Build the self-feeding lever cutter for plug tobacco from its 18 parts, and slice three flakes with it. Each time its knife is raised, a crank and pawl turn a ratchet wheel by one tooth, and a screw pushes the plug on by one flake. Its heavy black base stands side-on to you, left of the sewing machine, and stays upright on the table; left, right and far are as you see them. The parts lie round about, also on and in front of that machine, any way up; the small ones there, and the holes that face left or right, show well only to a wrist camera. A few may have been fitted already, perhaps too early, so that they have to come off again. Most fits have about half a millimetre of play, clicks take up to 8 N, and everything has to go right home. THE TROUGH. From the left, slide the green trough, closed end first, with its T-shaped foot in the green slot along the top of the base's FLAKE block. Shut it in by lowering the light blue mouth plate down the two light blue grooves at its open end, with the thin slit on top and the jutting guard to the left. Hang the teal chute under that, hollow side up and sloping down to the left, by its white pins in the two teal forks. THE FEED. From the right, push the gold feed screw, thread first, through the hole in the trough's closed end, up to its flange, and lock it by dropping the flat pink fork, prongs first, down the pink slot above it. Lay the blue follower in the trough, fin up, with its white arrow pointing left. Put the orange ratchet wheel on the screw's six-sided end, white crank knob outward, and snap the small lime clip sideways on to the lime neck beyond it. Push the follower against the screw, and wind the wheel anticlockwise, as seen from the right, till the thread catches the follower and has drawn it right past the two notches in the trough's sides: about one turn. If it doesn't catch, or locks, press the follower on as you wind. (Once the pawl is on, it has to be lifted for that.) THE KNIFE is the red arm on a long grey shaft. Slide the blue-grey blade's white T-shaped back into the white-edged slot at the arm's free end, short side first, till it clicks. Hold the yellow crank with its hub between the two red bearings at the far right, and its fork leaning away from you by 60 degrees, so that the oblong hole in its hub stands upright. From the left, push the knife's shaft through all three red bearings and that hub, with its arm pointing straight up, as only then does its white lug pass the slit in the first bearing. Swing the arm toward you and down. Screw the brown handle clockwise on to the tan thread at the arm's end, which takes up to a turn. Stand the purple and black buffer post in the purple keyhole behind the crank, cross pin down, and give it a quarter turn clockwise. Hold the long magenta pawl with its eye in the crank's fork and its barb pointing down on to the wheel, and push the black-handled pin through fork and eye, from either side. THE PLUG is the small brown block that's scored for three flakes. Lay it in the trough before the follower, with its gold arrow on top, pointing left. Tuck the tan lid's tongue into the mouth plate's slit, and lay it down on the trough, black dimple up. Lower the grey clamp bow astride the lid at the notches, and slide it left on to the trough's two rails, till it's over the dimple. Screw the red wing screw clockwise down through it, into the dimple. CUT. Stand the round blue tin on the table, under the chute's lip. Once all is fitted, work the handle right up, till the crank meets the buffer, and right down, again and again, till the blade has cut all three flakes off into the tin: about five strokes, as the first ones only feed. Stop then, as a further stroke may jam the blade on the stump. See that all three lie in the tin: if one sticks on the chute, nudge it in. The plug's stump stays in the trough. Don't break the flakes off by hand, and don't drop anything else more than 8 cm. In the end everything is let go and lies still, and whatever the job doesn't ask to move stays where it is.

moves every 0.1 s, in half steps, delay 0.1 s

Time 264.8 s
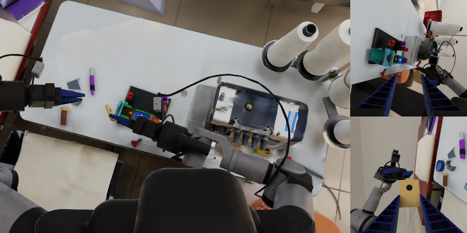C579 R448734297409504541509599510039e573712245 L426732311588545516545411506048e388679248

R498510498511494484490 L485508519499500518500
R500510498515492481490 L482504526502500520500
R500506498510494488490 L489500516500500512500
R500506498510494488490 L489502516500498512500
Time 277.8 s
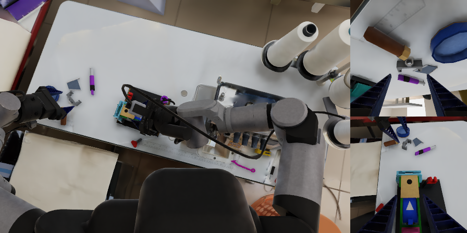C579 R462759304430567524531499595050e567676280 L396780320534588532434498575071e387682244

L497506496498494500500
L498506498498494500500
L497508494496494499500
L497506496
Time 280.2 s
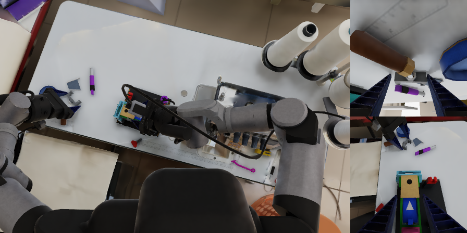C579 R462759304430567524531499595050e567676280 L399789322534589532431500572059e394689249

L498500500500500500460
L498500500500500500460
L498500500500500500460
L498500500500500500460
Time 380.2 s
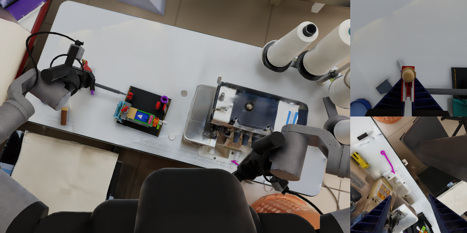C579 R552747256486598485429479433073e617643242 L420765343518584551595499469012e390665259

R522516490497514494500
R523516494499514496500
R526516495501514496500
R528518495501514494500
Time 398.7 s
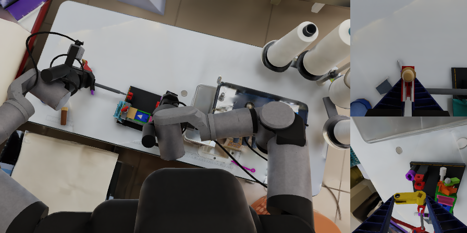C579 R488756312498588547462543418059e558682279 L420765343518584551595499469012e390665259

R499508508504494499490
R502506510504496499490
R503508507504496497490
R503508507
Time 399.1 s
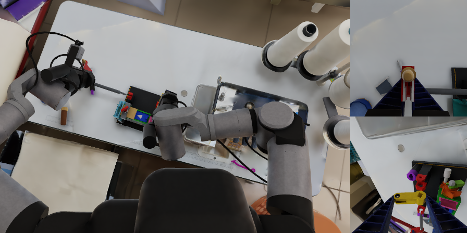C579 R488757313497587549465545418059e558682279 L420765343518584551595499469012e390665259

R501506506504498497490
R501506506
R501506504502496500490
R501506506
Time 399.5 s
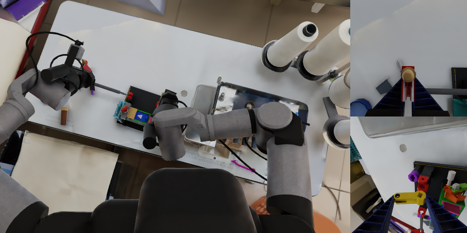C579 R488758314497586550467547418059e558682279 L420765343518584551595499469012e390665259

R505506505502498498490
R503506506504498497490
R501506506
R501506504502496500490
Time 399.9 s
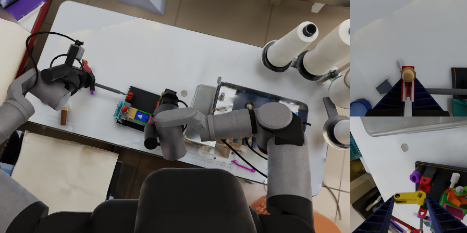C579 R488759315497586552469548418059e558683279 L420765343518584551595499469012e390665259

R501506504
R503506504502498500490
R503506506502498500490
R503506504
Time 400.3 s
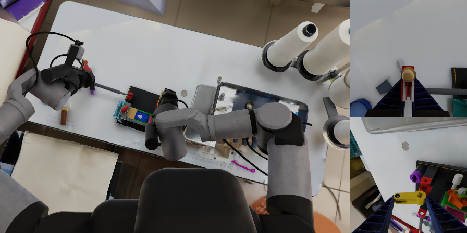C579 R487760316495585553471549418059e559683278 L420765343518584551595499469012e390665259

R505502503
hold
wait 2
R504504499 L504498499
R506508497500500498490 L507496497502500502490
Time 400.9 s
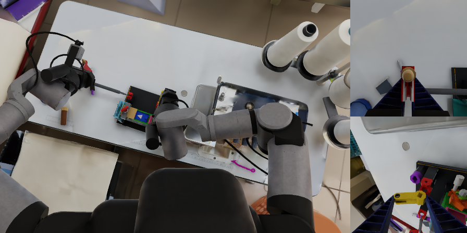C579 R488760316496585553471550418059e559683278 L420765343518584551595499469012e390665259

R504510497 L511498496
R502512500 L513500494
R500512500 L515502493
R500514498 L519502492
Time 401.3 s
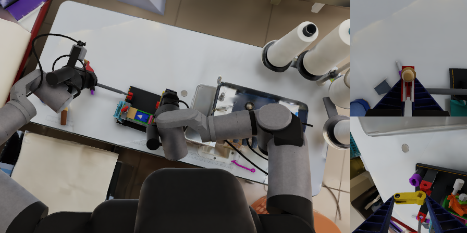C579 R489762316496585553471550418059e559684278 L422764343517584552595500469012e390665259

R500514498 L521500492
R500516498 L521500490
R502518500 L522502490
R502518500 L525500491
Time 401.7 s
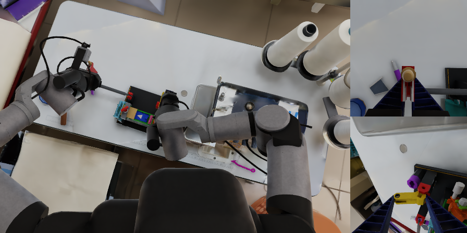C579 R488765316496585553471550418059e558685277 L427765341517584552595500469012e390666259

R502516500 L527500491
R502516500 L529500491
R504516497 L531500490
R504510499 L531500490
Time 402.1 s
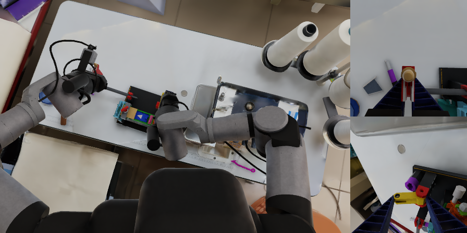C579 R488767316496585553471550418060e558686277 L432765339517584552595500469012e391667259

R504506499 L529500491
R504504499 L529500491
R504504499 L523498492
R504504499 L521498492
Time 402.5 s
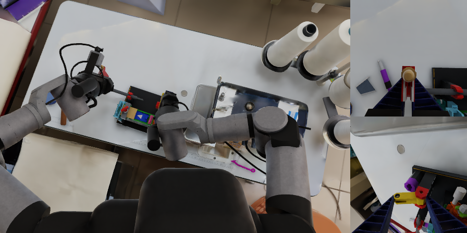C579 R488767316496585553471550418059e558686277 L437765338517584552595500469012e392668260

R504504499 L519500494
R502504500 L523500494
R502504500 L517498495
R504502499 L515498495
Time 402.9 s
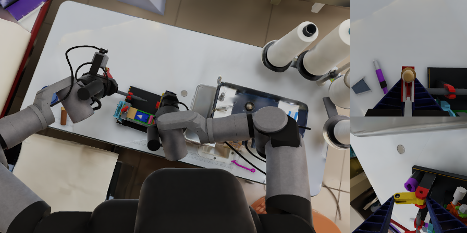C579 R488768316496585553471550418059e558686277 L440765337517584551595500469012e392669260

R504502499 L515500495
R502502498 L513500495
R502502498 L510498498
R502502498 L510498498
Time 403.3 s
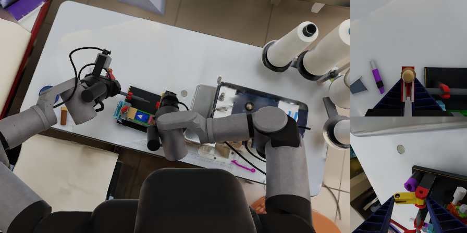C579 R488768316496585553471550418059e558686277 L442765336517584551595500469012e393669260

R504502499 L511500496
R502502500 L509500496
L508498499
L508498499
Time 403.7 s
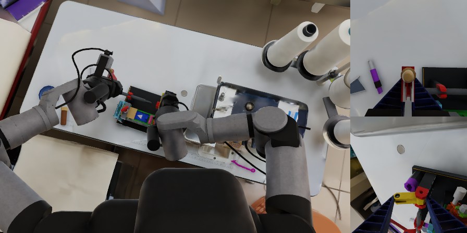C579 R488768316496585553471550418059e558686277 L444765335517584551595500469012e393670261

L508500499
L510500498
L508498499
L507498497
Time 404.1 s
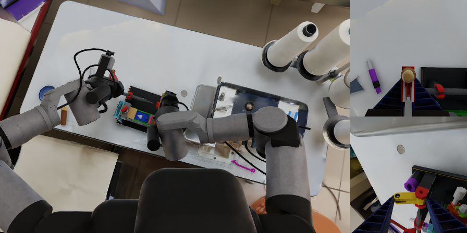C579 R488768316496585553471550418059e558686277 L445765335517584551595500469012e393670261

L508498499
L508500499
L510500498e501510496
L506498499
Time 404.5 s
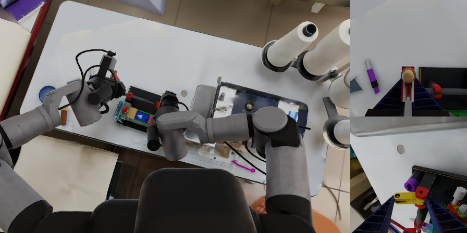C579 R488768316496585553471550418059e558686277 L446765335517584551595500469012e394671261

L508498499
hold
hold
hold
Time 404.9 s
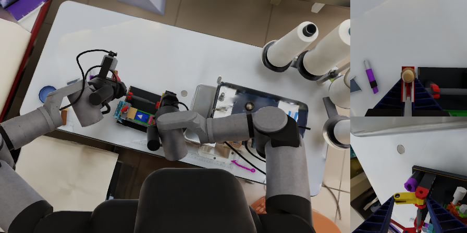C579 R488768316496585553471550418059e558686277 L447765334517584551595500469012e394672261

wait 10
R502504498 L506500497
R502504498 L511500496
R502504498 L511500496
R502504498 L509500496
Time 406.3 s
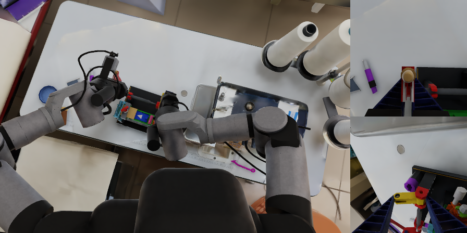C579 R488768316496585553471550418059e558686277 L448765334517584551595500469012e394672261

R502504498 L509500496
R502504498 L511500496
R502504498 L507500497
R502504498 L507500497
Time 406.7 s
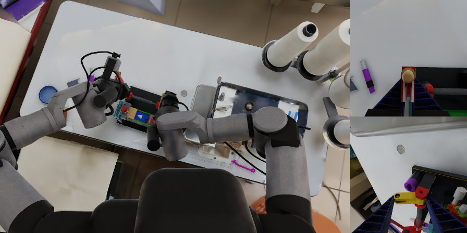C579 R488768316496585553471550418059e558686277 L450765333517584552595500469012e395673261

R502504498 L509500496
R502504498 L509500496
R502504498 L508500499
R502504498 L508500499
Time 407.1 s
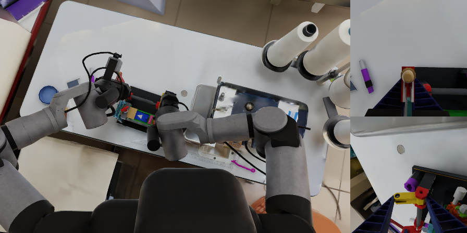C579 R488768316496585553471550418059e558686277 L451765333517584552595500469012e395673261

R502504498 L506500499
R502504498 L504500499
R502504498 L504500497
R502504498 L504498497
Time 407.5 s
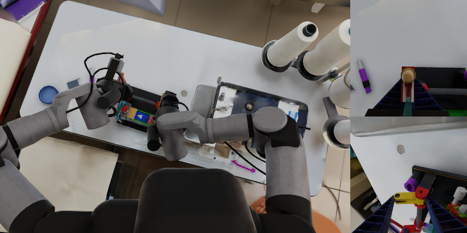C579 R488768316496585553471550418059e558686277 L452765333517584551595500469012e395674262

R502504498 L504500499
R502504498 L506500499
R502504498 L507500497
R502504498 L504500499
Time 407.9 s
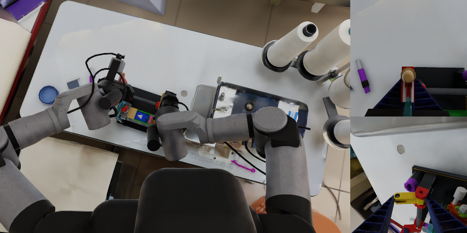C579 R488768316496585553471550418059e558686277 L453765332517584551595500469012e396674262

R502504498 L506500499
R502504498 L506500499
R502504498 L506500499
R502504498 L506500499
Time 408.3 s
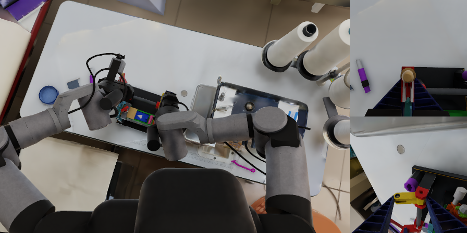C579 R488768316496585553471550418059e558686277 L453765332516584552595500469012e396674262

R502504498 L506500499
R502504498 L506500499
R502504498 L506500499
R502504498 L506500499
R502504498 L506500499
R502504498 L506500499
R502504498 L506500499
R502504498 L506500499
R502504498 L506500499
R502504498 L506500499
R502504498 L506500497
R502502498500500500514 L506500499
R502502500500500500509 L506500499
R502502500500500500507 L504500499
R501504496
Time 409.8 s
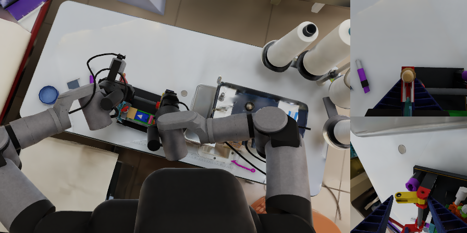C579 R488767317496584554471551419065e558686277 L454765332516584552595500469012e396674262

R501500492 L504498499
R500494490 L504498497
R502490487 L506500497
R500490488
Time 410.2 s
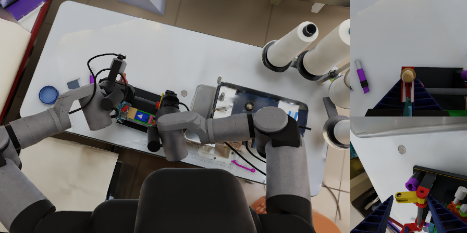C579 R489766316496584554471551419065e558686277 L455765332517584551595500468012e396674262

R500492490
R497490493 L496500501
R498488498
R496486499 L498500500
